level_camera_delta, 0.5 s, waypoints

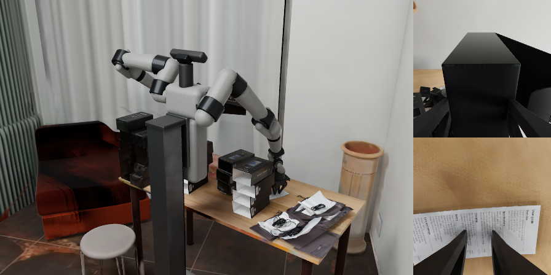R 368 953 1779, -2 99 11, 93 -2 37, 25. L 32 504 1928, 100 4 -9, -2 -82 -58, 52. Camera 969, 0 34 94, 100 0 0

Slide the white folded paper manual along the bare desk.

R503503481499500501489 L500500500500500500493
